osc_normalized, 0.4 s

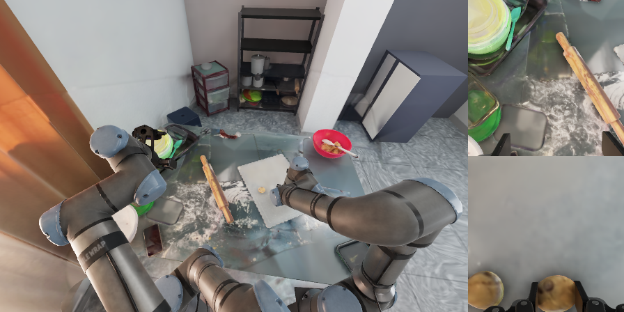R 503 -215 21, 0 0 -100, -36 -93 0, 38. L 373 350 426, 47 2 -88, 1 -100 -1, 87. Camera -71 48 992, 67 4 -74, 5 -100 0

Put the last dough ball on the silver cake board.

[0.000, 0.000, 0.000, 0.000, 0.000, 0.000, 0.06, 0.000, 0.000, 0.000, 0.000, 0.000, 0.000, -0.94]
